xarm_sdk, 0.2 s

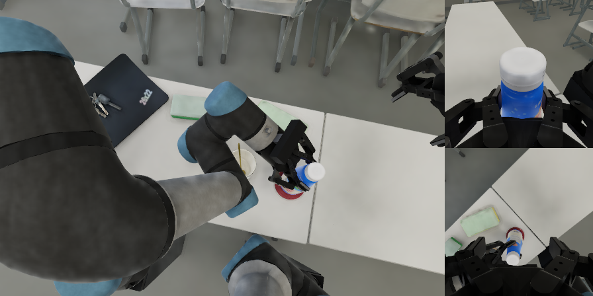R 380 -278 386, 2 0 -100, -67 -74 -1, 85. L 296 -182 158, -30 -81 -50, -94 34 0, 47. Camera 156 4 810, 24 4 -97, 22 -98 1
right.set_servo_cartesian([380.5, -277.7, 385.9, -179.4, -0.9, -42.1])
right.set_gripper_position(849)
left.set_servo_cartesian([296.0, -182.3, 158.1, 179.9, -59.8, -110.0])
left.set_gripper_position(469)

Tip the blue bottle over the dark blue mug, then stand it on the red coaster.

left.set_servo_cartesian([296.3, -183.1, 155.0, 179.6, -60.5, -109.8])
left.set_gripper_position(71)
